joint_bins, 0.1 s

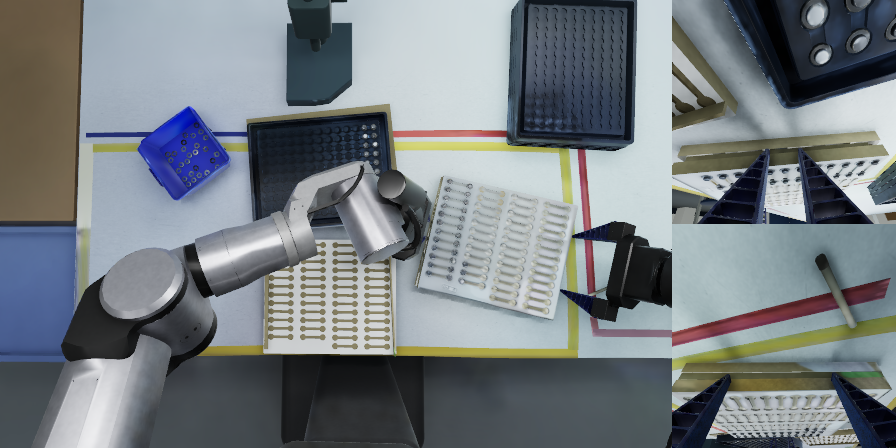R joints -2 -52 -11 -75 -79 83 -8, 256 -423 31, 9 36 -93, -97 23 0, 103. L joints -65 15 -70 -68 72 54 -48, 324 -145 30, -4 -41 -91, 97 -24 7, 31. Camera 300 5 765, 4 3 -100, 0 -100 -3

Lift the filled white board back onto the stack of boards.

131 123 123 122 124 133 131 255 125 135 130 117 129 133 122 177
